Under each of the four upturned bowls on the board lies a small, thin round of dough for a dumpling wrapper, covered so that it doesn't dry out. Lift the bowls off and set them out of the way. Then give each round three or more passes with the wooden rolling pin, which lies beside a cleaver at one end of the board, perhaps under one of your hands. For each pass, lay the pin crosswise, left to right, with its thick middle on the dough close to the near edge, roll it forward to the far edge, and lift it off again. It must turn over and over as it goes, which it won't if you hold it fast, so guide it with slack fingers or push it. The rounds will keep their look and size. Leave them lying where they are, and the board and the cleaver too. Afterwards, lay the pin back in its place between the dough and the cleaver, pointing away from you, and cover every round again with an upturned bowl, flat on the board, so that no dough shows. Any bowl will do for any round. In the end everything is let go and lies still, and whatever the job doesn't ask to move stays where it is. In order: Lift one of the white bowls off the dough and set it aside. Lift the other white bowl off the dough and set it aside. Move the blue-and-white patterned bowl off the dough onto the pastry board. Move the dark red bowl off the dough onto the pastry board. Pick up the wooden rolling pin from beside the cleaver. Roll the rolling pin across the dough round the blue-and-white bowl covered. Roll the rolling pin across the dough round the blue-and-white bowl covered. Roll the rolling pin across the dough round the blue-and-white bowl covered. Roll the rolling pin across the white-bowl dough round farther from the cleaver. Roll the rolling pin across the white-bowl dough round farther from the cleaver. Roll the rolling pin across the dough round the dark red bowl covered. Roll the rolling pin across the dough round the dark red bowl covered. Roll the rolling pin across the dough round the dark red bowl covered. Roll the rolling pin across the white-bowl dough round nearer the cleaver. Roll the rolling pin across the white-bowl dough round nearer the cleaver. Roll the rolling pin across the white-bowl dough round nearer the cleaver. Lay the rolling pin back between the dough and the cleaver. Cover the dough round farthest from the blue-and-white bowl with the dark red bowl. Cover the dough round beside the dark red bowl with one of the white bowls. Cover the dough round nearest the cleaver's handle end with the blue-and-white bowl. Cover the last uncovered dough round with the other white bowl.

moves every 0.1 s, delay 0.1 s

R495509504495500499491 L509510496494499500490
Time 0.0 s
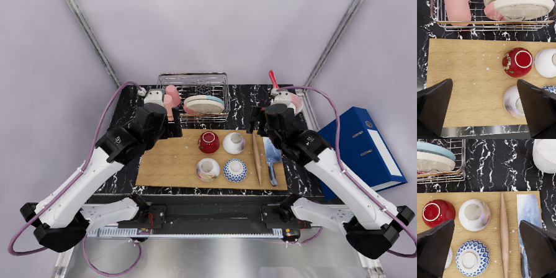C560 R549644350498546589599511496087 L462639348509553584599489496088

R490518508490499499491 L519519493489497500490
R485527512486499498493 L527529490484495501493
R482527513484499499500 L532528488482494500500
R486517512487500500500 L525519489485492499500
R486514513488500501500 L523515490486490498500
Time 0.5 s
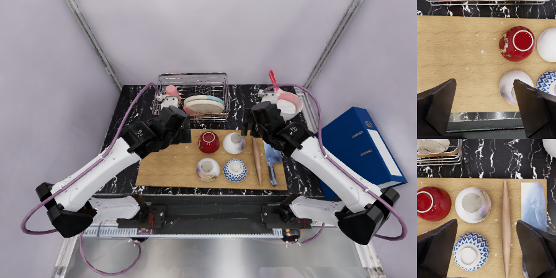C560 R544655353499560580600505497079 L471651345506568573600493498078

R486516513487501501500 L524517489486490498500
R487516513488501501500 L524517488486492498500
R486519513486501501500 L527521486484492498500
R487520513485501500500 L529522485483492498500
R488516513487501500500 L529519486484493498500
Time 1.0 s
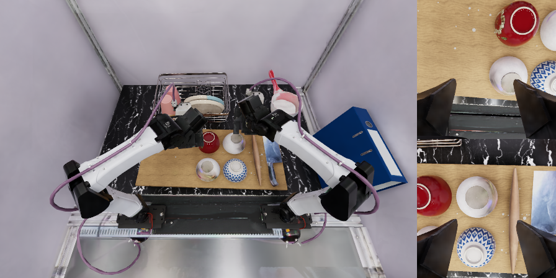C560 R538665357500574567600502497079 L480661341499581558600496508078

R487519513486500500500 L530522485483493498500
R488523511486500500500 L530523484482493498500
R488521511486501500500 L529521485483494498500
R490522510488501500500 L527523486484494498500
R493520507489501500500 L522522486485495499500
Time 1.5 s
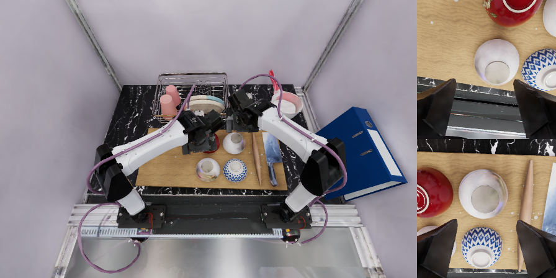C560 R533676362502586552600499498079 L491673338495592539599499516078

R495516506492501500500 L519519488487495499500
R497511506493501501500 L517514490489496498500
R498504506497501501500 L512506492493497498500
R499502505 L509504494496498498500
R500502505 L508503496
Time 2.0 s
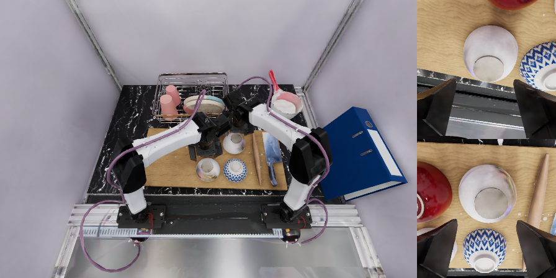C560 R530684363502591542600498498079 L496682334493597525598502521078

R500503505 L507506497
R500505505 L507508498
R500508505 L505511497
R501511504 L503513497
R501512503 L503514496
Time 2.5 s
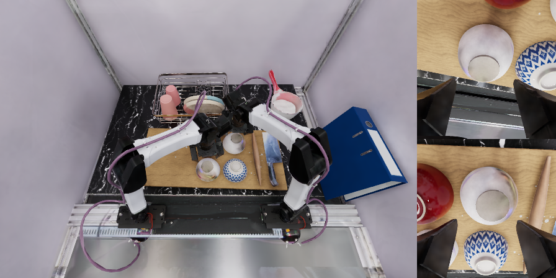C560 R530684364502590543600499498079 L497683334495597525598500522078

R501510503 L503512497
R501507503 L503509497
R501504503 L502506497
R501503503 L502504497
R502503502 L501504497
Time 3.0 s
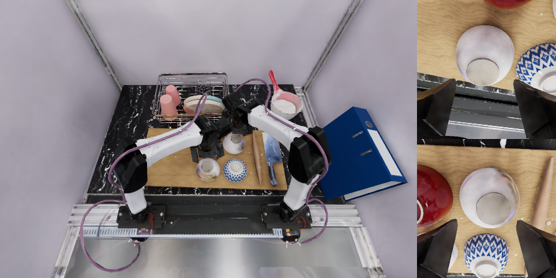C560 R530686364502590543600499498079 L498685334495597525598499522078

R502503502 L500504497
R502503501 L500503498
R502502501
hold
hold
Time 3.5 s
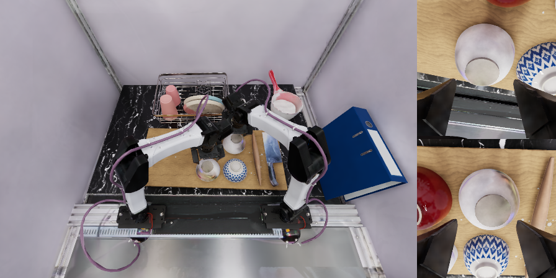C560 R530687364502590543600499497079 L498686334494597524598500522078

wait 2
R503506500499500500491 L499506497500501501492
R505511500499500500491 L498512495500501501492
R506513500499500500493 L498514494500501500494
R505513501 L499513497
R501510502 L502508500
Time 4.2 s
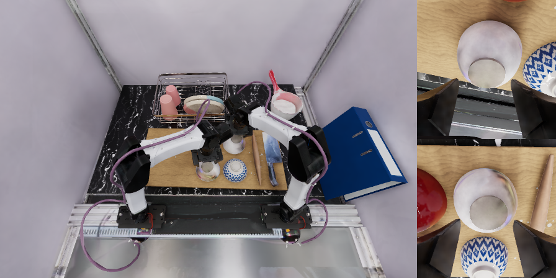C560 R532691364503591541600499496070 L496691331491597522598504521071

R500509503 L504505502502499497500
R499507502 L504502502502499497500
R500507502 L504503502502500498500
R500507502 L503504502
R500508502 L502506501
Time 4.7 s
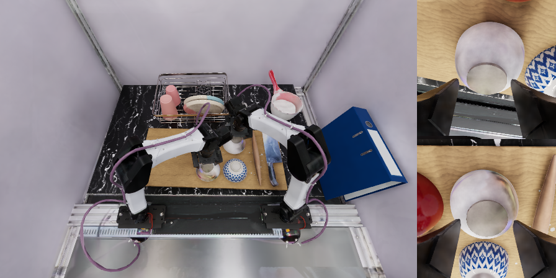C560 R532694364502591542600499495070 L497694331492597523598503521071

R500507501 L502505502
R499504501 L501503502
L502500502
L501500502
hold
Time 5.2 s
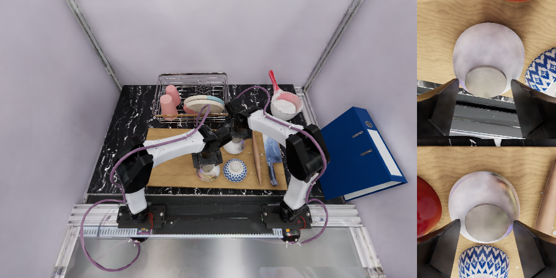C560 R532696364502591542600500495070 L497695331493597523598502521071

hold
hold
hold
hold
R500499500501499500471 L500499501501500500471
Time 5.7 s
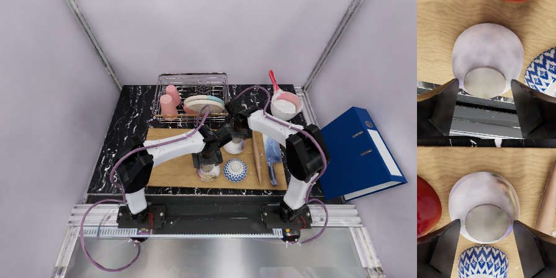C560 R532696364502591542600499496070 L497695331493597524598501521071

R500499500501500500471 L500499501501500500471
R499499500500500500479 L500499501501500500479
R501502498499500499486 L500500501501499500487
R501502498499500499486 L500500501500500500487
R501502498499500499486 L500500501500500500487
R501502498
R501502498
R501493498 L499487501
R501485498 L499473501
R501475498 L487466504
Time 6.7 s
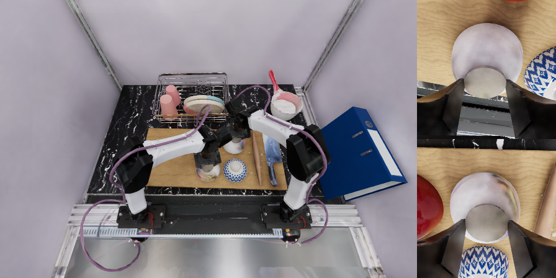C560 R532695365501590543600500497055 L497695331494597524598501521055

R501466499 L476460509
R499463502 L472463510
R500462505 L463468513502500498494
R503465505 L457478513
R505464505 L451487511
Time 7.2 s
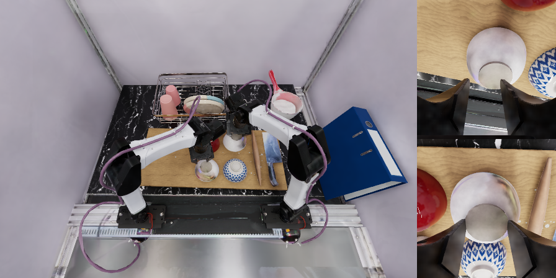C560 R532688365502591541600499498055 L489686334494597525597501523041

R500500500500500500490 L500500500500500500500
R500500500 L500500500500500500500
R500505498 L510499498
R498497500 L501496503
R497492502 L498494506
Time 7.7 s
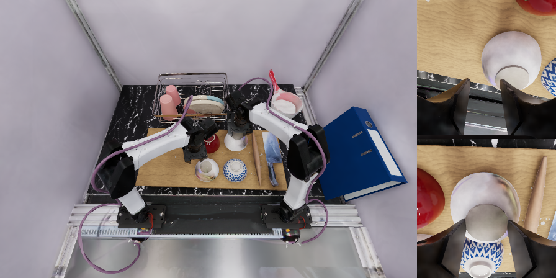C560 R533688365503592539600498498055 L484687333491597523597503522041

R497492502 L498494506
R497492501 L498494505
R498480502 L500494505501498498537
R499468503 L502494504501498498537
R506464515 L506494502501499498527
R513465527503500502490 L508494501
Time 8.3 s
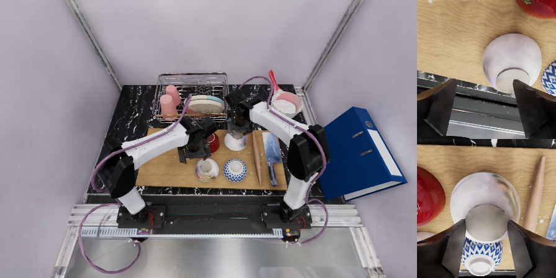C560 R533684365503592539600498498055 L484687334491597523597503523077

R518476528 L509494501
R526490530 L511494501
R526497530 L513494501
R524497534 L514495500
R524495538501498500490 L514496498
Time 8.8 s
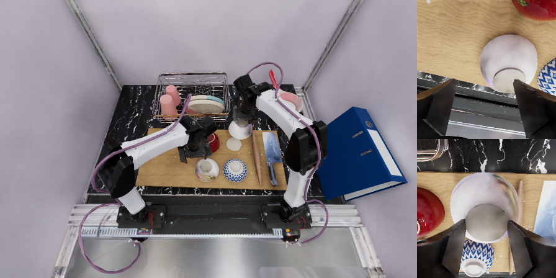C560 R540678377502591541600499496055 L485686335492597524597502525078

R525493539 L514497497500501499500
R524492538 L513497497
R524492539 L513496497
R524493539502499501490 L514496498
R525494536 L514496497
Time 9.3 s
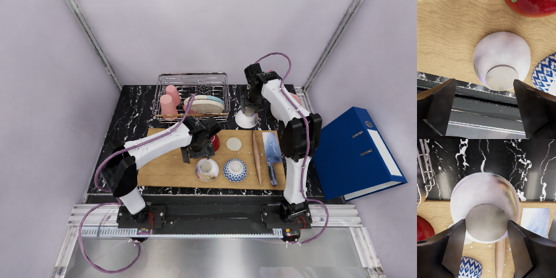C560 R549678393502591542600499496055 L488686334493597525597501525078

R524502533 L514497496500501499500
R522508530 L514497495
R515509519 L512497496
R508514509 L512497497
R502513503 L511497498
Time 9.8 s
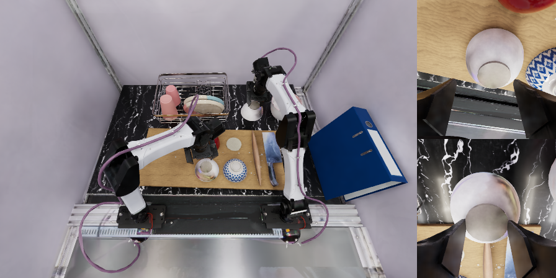C560 R558683406502591542600499496055 L492686334494597525597499524078

R500513502502499501490 L510497497
R500511503503499502490 L509497497
R499503505505499502490 L507497497
R499494509508500502490 L507497497
R499489510509500502490 L506497497
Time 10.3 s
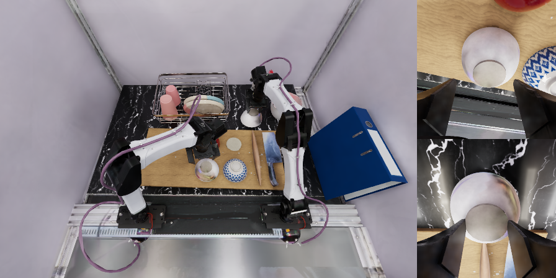C560 R558694404502593536600499497055 L493686334495597525597499525078

R500487509508500502490 L507497497
R500484508508500502490 L506498497
R500483508508500502490 L506498497
R500483506508500502490 L506498497
R501482505507500502490 L506497498
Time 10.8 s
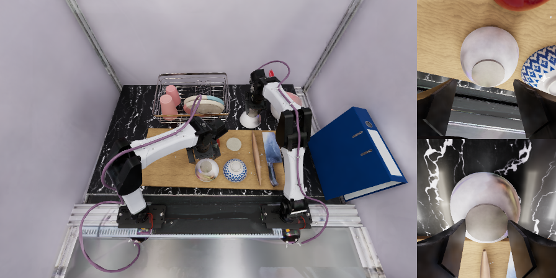C560 R558698405502592538600499497055 L494686334495597525597499525078

R501482504506501502490 L506497498
R501482504505501501490 L505497498
R501482504505501501490 L504498497
R501482504505501501490 L501499498
R501482503505501501490
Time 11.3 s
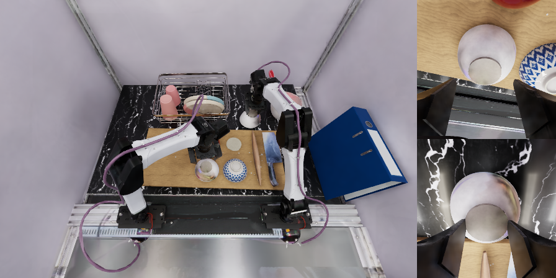C560 R558698405501592539600500498055 L495685333495597525597499524078

R501483503505501501490
R501485503504501501490
R501490503
R501498502
R500503501
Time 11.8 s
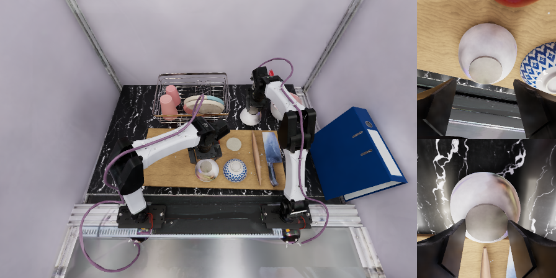C560 R558693406501590544600500497055 L495685333494597525597500524078

R500504501
R499504500
R499504500
R499503500
R499504500
R499504500
R499503501
R499503500
R500503501
R500503500
R500503500
R500504500
R500504500
R500504500
R500503499
R500502499
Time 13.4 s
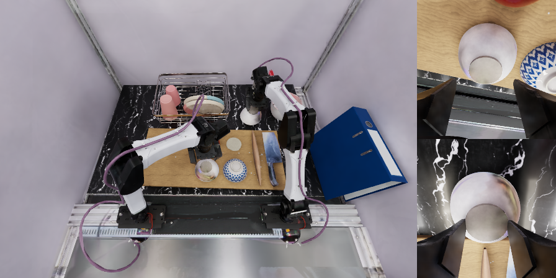C560 R558693406501590544600501497055 L495685333494597525597500524078

hold
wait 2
R501509498498499500490 L502508498500502500492
R502516498497499499490 L502514496500502500492
R503520497497499499490 L502517495500502500494
R502519497 L500522493499502502500
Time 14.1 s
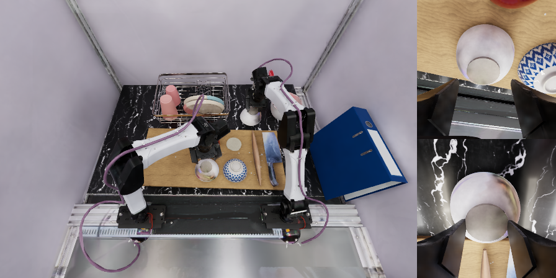C560 R558695406501590543600500497055 L496686333496597526597498524071

R502516498 L498522492498503502500
R502513499 L498521493498502502500
R502512499 L497519493498502502500
R502511499 L498518494
R502511498 L497518494
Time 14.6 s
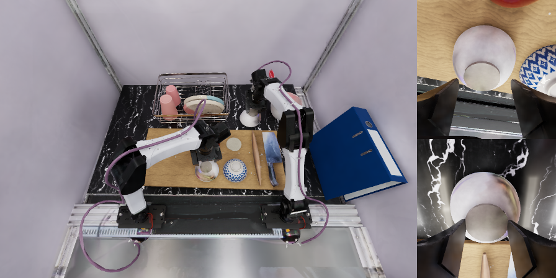C560 R558697406501591542600500497055 L497690333496597525597498523071

R502510497 L497519493
R503510497 L496518493498502502500
R502510497 L496515493498502502500
R502508497 L497512493
R502506498 L496510493
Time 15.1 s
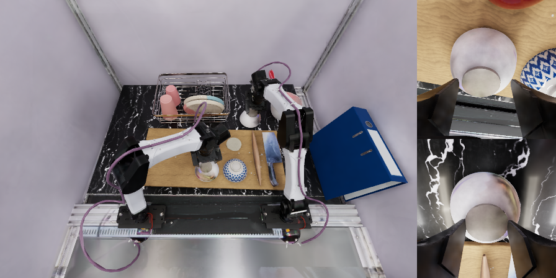C560 R558698406501591542600501497055 L497693333496597526597498523071

R502506497 L496510492498502502500
R502505497 L495510492498502502500
R502506497 L496508493498502502500
R502505497 L498504496
R502505497
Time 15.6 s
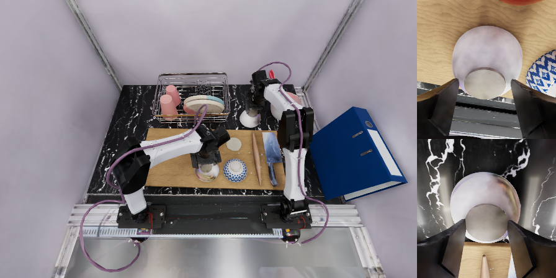C560 R558698406500591542600501497055 L496695331494597524598500522071

R502505497
R502505497
R502506497
R502505497499500499523 L500501497500500500470
R502505497499500499523 L500501496500500500470
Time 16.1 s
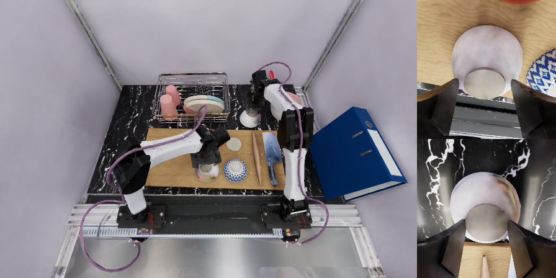C560 R558698406500591542600501497056 L496695331495597524598500521067

R502505497499500499521 L500500496500500500479
R502502497 L500501497500499500487
R502489498 L500501497500499500487
R502477498 L500501497500499500487
R504462494 L499497498
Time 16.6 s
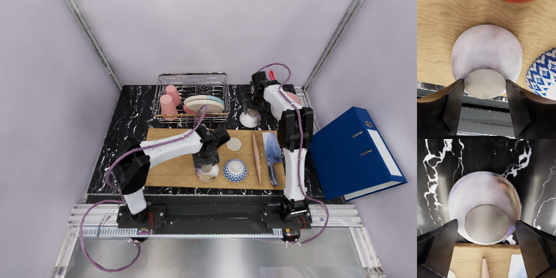C560 R558700406500591541600501497077 L496695331495597524598500521055

R507450491 L499493500
R507455489 L499491500
R514460476 L498481500
R519460467 L496471501
R522460460 L497463502
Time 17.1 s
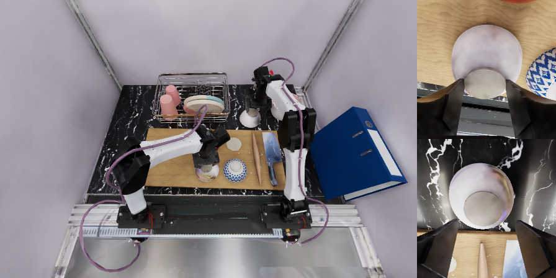C560 R561692401501592538600500497077 L495695331494597523598501521055

R523461460503500500500 L484463507
R522466465505499501500 L471467512
R520473466504498501500 L460472513
R519478465503498501500 L451476515
R518477466504498501500 L448482513
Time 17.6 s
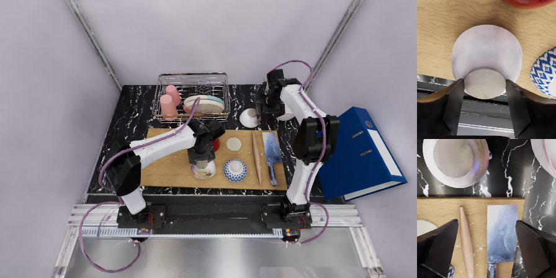C560 R570684386504592538600498496077 L489688333494597523598501521055

R517476466504498502500 L449487511
R511479477504498502500 L465489509
R508480482504499502500 L467488511502502498490
R506485484503498502500 L467488512503502497490
R507489479 L459489514503502497490
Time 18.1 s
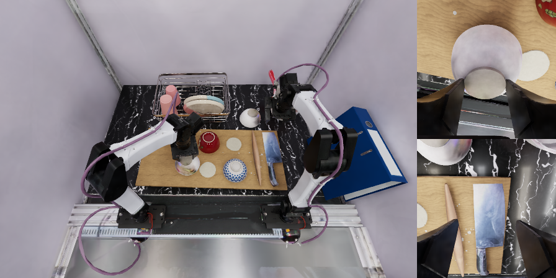C560 R577679376504591540600498496077 L473687337492597521598503521055

R505488483 L466488513504500497490
R502487490 L468488514505501497490
R498488495 L468489514505502497490
R497492496 L460490515504502497490
R497493496 L467489514504501498490
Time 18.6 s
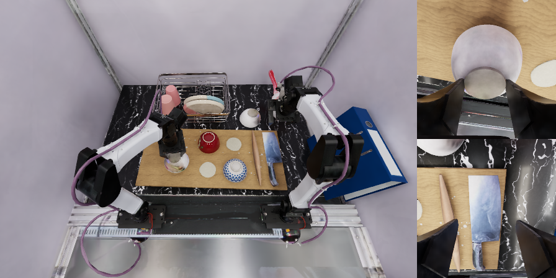C560 R579678372503591541600498496077 L459687340493598520598503522055

R497493496 L468489514505502498490
R497493496 L468489514505503498490
R498494496 L460490515505502497490
R499497497 L466489514505500498490
R500500498 L467489514505502498490
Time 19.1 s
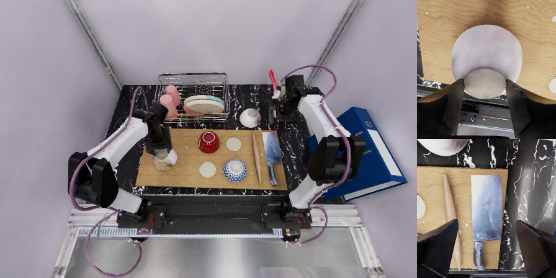C560 R579676372501591542600500497077 L444687344493598519597502523055

R500502499 L467490514505503498490
L461490516505503498490
L467490515506501499490
L467490516506502499490
L466490518505503499490
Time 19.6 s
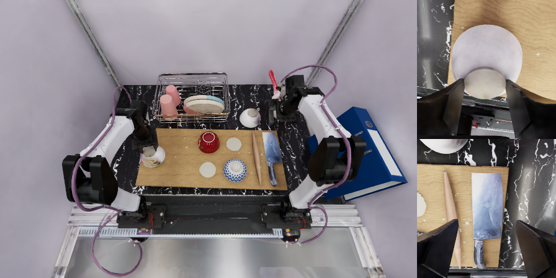C560 R578675371501591542600500498077 L431687347494598519597502523055

L459490521505502499490
L465489520505501500490
L466487523507502500490
L465485525508503499490
L458485527508502499490
